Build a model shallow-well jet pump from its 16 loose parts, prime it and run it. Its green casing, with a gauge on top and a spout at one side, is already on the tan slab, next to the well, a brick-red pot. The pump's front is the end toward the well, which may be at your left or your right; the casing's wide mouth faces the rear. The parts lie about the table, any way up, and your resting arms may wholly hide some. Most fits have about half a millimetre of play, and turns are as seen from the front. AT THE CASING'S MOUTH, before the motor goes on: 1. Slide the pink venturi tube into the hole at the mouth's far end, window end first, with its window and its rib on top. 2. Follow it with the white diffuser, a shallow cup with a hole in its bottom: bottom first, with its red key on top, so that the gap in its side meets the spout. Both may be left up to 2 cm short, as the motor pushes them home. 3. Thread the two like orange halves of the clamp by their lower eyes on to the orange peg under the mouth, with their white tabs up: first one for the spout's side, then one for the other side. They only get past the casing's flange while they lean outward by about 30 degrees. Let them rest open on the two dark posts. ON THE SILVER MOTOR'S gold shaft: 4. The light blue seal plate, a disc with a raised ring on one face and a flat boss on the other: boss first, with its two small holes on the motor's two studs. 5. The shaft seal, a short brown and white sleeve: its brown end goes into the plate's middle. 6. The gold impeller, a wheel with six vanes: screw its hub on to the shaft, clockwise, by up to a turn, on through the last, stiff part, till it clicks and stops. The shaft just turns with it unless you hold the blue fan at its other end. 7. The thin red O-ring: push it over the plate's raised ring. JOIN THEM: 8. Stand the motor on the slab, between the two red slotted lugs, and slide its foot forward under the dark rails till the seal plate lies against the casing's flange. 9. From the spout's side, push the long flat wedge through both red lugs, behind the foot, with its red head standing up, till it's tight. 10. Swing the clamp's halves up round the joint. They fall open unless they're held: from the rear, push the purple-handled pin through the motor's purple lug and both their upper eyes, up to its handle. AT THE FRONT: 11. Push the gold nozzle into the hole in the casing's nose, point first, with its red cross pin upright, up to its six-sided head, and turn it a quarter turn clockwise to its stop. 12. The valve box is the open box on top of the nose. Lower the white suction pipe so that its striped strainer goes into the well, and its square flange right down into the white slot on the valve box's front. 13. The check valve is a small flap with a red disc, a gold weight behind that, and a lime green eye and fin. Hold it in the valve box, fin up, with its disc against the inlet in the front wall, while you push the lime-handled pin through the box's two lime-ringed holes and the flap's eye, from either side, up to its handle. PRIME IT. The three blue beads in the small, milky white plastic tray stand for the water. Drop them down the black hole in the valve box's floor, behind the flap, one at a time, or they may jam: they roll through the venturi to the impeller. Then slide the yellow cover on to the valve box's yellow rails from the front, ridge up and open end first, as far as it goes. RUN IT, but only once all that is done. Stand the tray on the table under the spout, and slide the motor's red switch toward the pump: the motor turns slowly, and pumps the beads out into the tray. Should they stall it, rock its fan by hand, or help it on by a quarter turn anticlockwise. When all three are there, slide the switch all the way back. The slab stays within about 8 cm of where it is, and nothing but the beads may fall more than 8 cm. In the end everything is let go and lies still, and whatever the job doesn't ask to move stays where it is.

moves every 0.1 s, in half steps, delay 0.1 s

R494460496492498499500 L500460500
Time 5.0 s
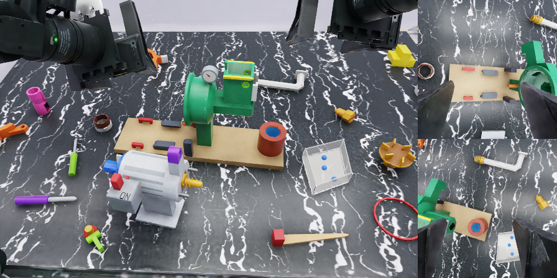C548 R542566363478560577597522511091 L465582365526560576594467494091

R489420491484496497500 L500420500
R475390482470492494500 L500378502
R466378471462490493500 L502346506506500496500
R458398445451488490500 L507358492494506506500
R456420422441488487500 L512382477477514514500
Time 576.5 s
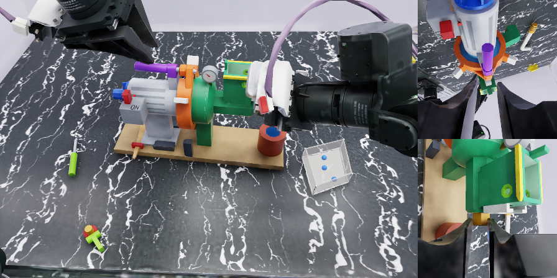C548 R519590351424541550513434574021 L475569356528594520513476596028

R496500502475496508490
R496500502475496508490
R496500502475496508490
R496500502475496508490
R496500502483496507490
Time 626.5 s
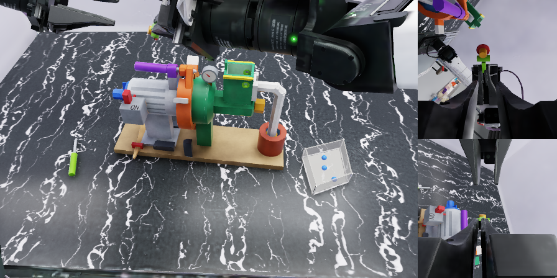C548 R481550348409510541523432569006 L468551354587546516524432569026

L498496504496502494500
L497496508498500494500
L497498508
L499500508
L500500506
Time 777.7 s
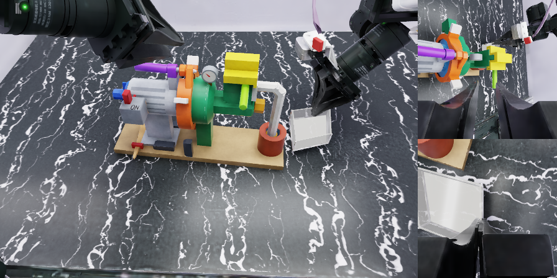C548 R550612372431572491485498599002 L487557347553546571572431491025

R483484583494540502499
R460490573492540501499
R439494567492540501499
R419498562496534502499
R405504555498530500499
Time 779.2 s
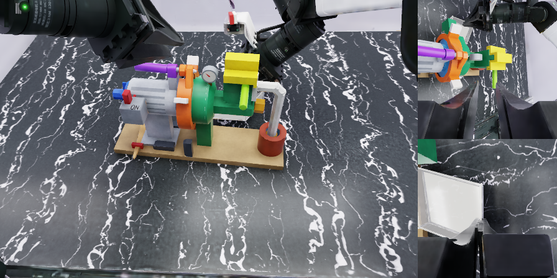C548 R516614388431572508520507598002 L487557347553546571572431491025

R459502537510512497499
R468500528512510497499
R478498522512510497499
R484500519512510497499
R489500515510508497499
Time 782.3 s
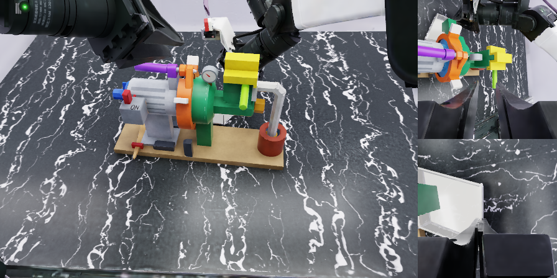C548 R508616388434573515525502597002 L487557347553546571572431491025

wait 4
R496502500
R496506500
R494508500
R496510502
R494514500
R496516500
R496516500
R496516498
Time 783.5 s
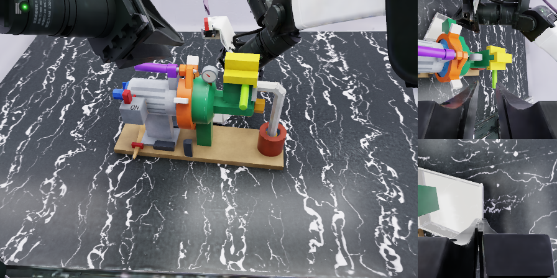C548 R507615388433573516525501597002 L487557347553546571572431491025

R496514498
R496516498
R496514498
R496514498
R496514496
R498514498
R498514496
R498514496
R498514496
R500514498
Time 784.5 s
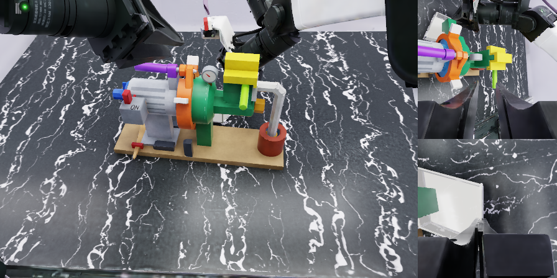C548 R507615389433572517525501597002 L487557347553546571572431491025

R500514498
R502512498
R502506498
R502506498
R502506498
R502506498
R502506498
R502506498
R504506498
R502506498
R502506498
R502504498
R504504498498500500521
R502504498498500500521
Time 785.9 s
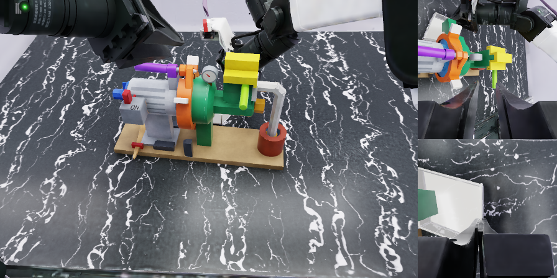C548 R506616389433572516524501597004 L487557347553546571572431491025

R502504498498500500518
R502490500
R502486502
R502488502
R502488502
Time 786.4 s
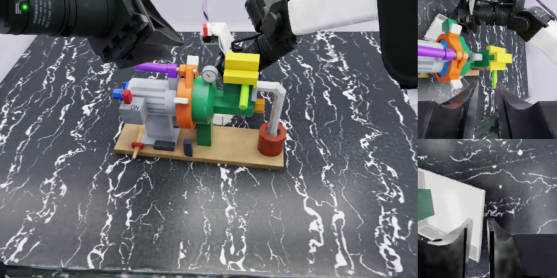C548 R507619388433573515524503597022 L487557347553546571572431491025

R500488500
R500488500
R500488500
R500488500
R500488500
R500490500
R500490500
R498490500
R498490502
R498490504
R498490506
R498490506
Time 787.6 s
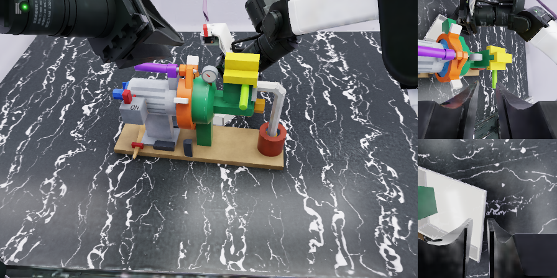C548 R507619387433573514524504597022 L487557347553546571572431491025

R497490508
R505478508504500500505 L480520494505500514500
R511466509504502500505 L461540489510498529500
R513456507504502500507 L445556484513498543500
R511448509506500500500 L433564481514494551500
R515444513506500502500 L433560481516494555500
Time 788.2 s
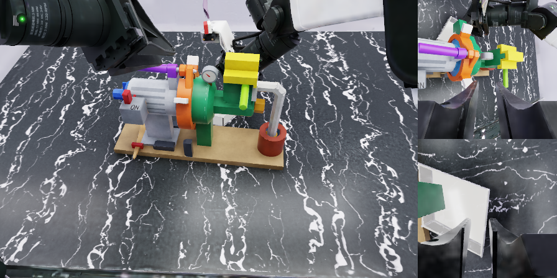C548 R507615386434574513524505597029 L482561346547549574580441488025

R519446518506500502500 L433562483516494557500
R528448526 L433560487518494558500
R534448533 L435560491517492560500
R526460528 L448544494512494545500
R526470524 L452538498511492543500
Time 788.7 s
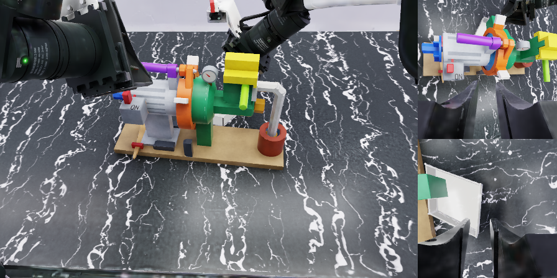C548 R511604390433573517526502597029 L474570343532552579593467484025

R523484516 L456534503511492539500
R521488516 L458536501511492539500
R517494517 L466532497507494533500
R513510511 L470526504508494527500
R508528505494498498500 L475522508508494525500
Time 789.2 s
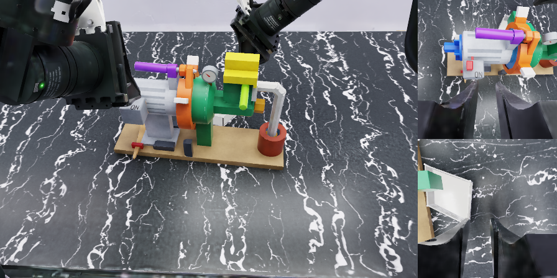C548 R514597393433572518526500597029 L469574343522552582597483485025

R506530504494498498500 L477526512506496525500
R504530506 L483524515506496523500
R501528510 L487524515506496523500
R501528510 L487524515508496523500
R502528506 L487520511507496519500
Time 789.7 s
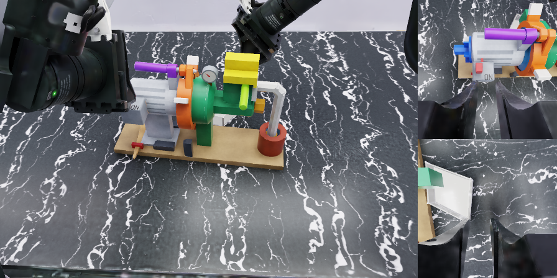C548 R515599393433573516525501597029 L467577345515552584599494486025

R504518502 L489514507505496512500
R502504500 L492508505503496508500
R500496500 L494508504504496506500
R498494500 L494510504502498506500
R498496500 L494510502502498506500
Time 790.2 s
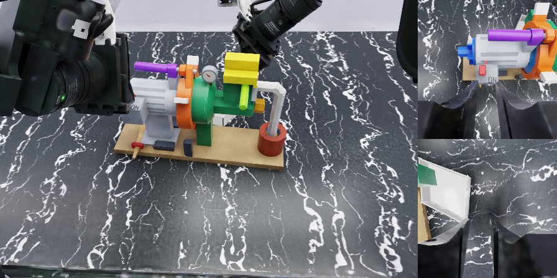C548 R515602393434573515525503597029 L467577346513551585599497486025

R498496500 L494510502502498506500
R500496500 L496508500
R500496500
R500496500
R500496500
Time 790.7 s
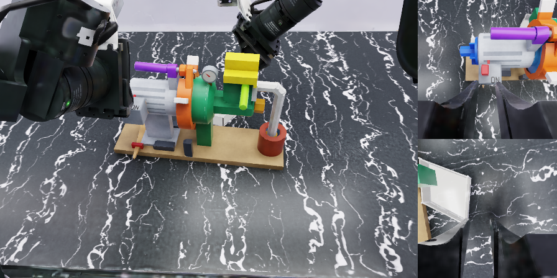C548 R515602393433573515525503597029 L466579346511550586599500487025

hold
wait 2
L499506510
L499510518
L499510518
L500510520
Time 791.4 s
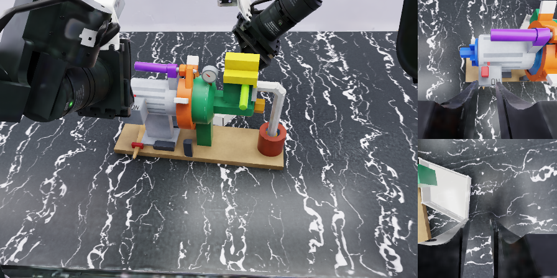C548 R515602393433573515525503597029 L466579347510550586599501487025

L507508519
L509508519
L509510517
L509510517
L509508517
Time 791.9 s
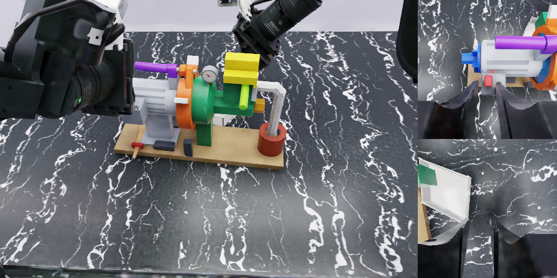C548 R515602393433573515525503597029 L465581350509550586599502488025

L509508515
L509504509
L508502505
L506500502
L506500502
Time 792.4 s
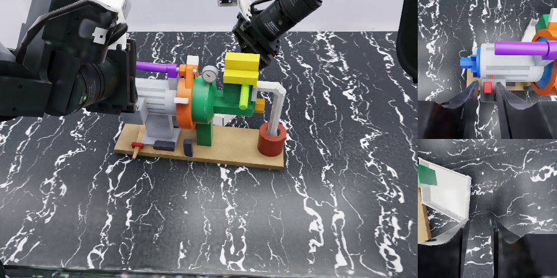C548 R515602393433573515525503597029 L466582352510550586599502488025

L504502500
hold
hold
hold
L502498500500498500475
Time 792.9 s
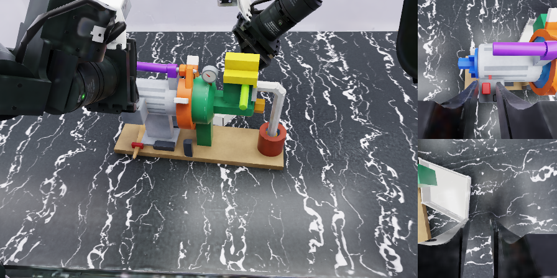C548 R515602393433573515525503597029 L466583352512551585599500486025

L500498500500498500475
L500498500500498500484
L500498502500498500491
L500498500500498500491
L500498502500498500491
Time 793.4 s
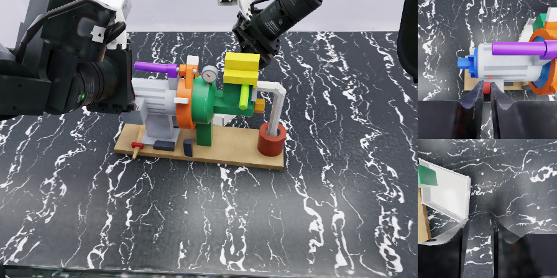C548 R515601393433573515525502597029 L466583352512551585599500486010

L508498499
L514498499
L514498499
L516498497
L516498497
L512498499
L514498499
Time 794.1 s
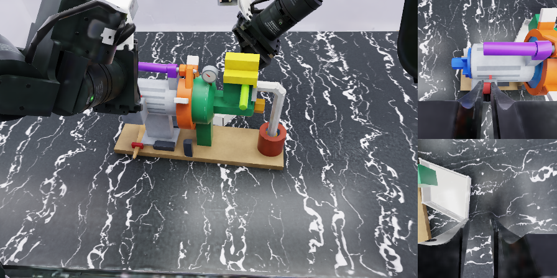C548 R515601393433573515525502597029 L470583352511550586599500487010

L514498497
L514498497
L514498499
L514498497
L514498499
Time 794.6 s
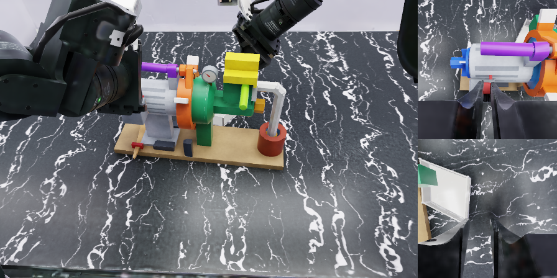C548 R515601393433573515525502597029 L470583352509550586599501489010

L514498497
L514498497
L514498499
L514498499
L514498499
